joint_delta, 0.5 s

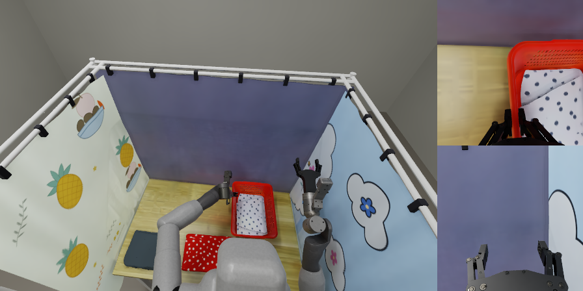R joints 14 12 4 -131 16 37 -7, 518 -256 586, 95 0 31, 0 -100 0, 72. L joints -68 15 86 -55 -125 28 40, 606 30 105, 45 -23 -87, 1 -97 26, 10. Camera -81 79 1283, 68 5 -73, 9 -100 2

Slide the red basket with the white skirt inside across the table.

L517564465468537540476490
